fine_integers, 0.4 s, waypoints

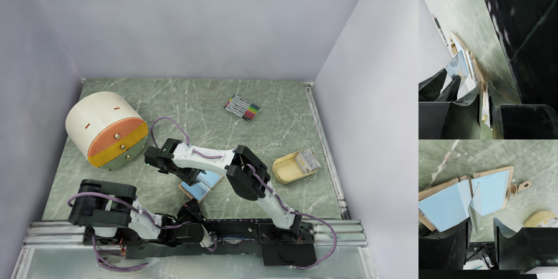R 203 7 56, 31 -31 -90, 68 -59 44, 33. L 112 23 12, 65 -53 -54, -41 36 -84, 7. Camera -180 10 948, 52 -4 -85, -1 -100 4
20286,710,5639,24674,11209,2215,3263,11156,2256,1228,-10201,22185,-11903,687

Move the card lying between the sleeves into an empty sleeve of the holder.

19774,1026,5151,24742,11180,2042,3438,11178,2208,1244,-10169,22055,-12050,41
